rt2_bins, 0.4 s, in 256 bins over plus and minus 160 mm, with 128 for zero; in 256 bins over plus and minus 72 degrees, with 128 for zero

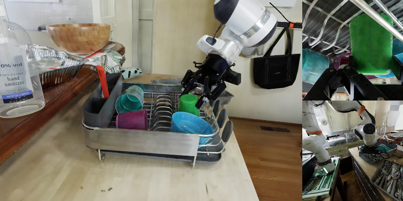R 522 55 125, 33 63 -71, -88 47 0, 59. Camera 422 630 405, 33 -83 -44, -92 -39 4

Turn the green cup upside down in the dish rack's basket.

0 128 128 131 128 129 128 33
